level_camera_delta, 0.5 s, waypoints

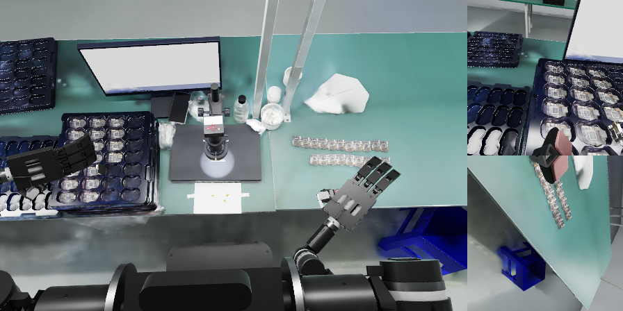R 424 1192 307, -3 36 93, 100 1 3, 117, tips -37 84 167, 68 210 227, 65 238 202, 64 257 170. L -623 1184 398, 36 92 -15, -43 2 -90, 115, tips -31 -93 163, 51 -216 210, 44 -241 185, 42 -259 152. Camera 1466, 1 94 34, 100 -1 0

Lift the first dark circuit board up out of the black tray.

Rt500500500i500500500m500500500r500500500 L526513504507456478477t502499499i457523486m459523488r461523489
